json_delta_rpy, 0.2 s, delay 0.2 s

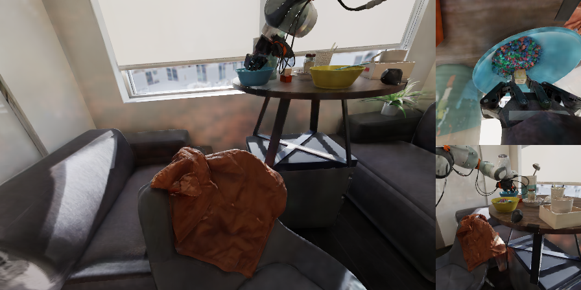R 878 -28 43, 50 24 -83, -22 96 14, 30. Camera 177 522 148, 78 -41 -47, -49 -87 -6

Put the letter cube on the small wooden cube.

{"arm": {"position": {"x": -15.6, "y": -24.0, "z": 28.8}, "rotation": {"roll": -1.5, "pitch": -0.5, "yaw": -6.9}, "grip": 0.00}}
